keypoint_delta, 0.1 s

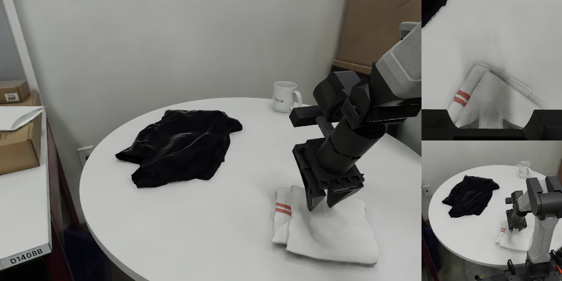R 210 357 412, -10 89 45, 97 -1 24, 40. Camera 406, 0 47 88, 100 0 0

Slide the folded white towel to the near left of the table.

R502519488496505485505506487
